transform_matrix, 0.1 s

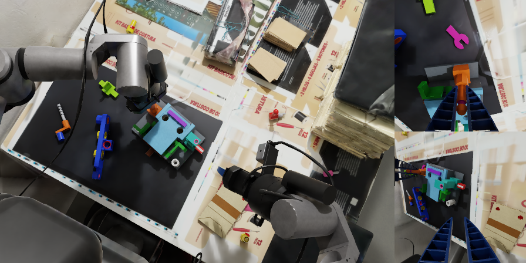R 318 -199 179, 14 56 -82, 5 -83 -56, 20. L 417 77 91, 0 0 -100, 94 -35 0, 14. Camera 229 -168 971, 19 10 -98, 44 -90 0
right matrix: 0.989 0.046 0.143 0.318 -0.042 -0.828 0.558 -0.199 0.144 -0.558 -0.817 0.179; gripper: 0.020
left matrix: 0.347 0.938 0.004 0.417 0.938 -0.346 -0.003 0.077 -0.002 0.005 -1.000 0.091; gripper: 0.014

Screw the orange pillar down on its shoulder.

right matrix: 0.989 0.046 0.144 0.318 -0.043 -0.829 0.558 -0.199 0.145 -0.558 -0.817 0.178; gripper: 0.019
left matrix: 0.724 0.690 0.002 0.417 0.690 -0.724 -0.004 0.077 -0.001 0.004 -1.000 0.091; gripper: 0.009
